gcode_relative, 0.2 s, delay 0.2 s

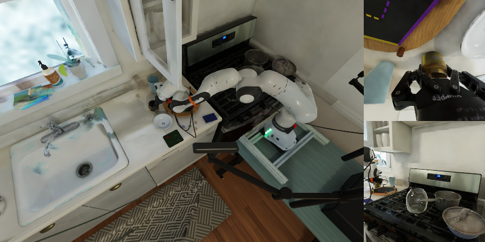R 638 -619 42, 37 -37 -86, 70 71 0, 73. Camera 867 132 1056, -28 -44 -85, -84 54 0

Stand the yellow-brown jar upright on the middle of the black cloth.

G91 G1 X-0.3 Y-0.2 Z16.7 A0.1 B-0.1 C0.0 S32.8
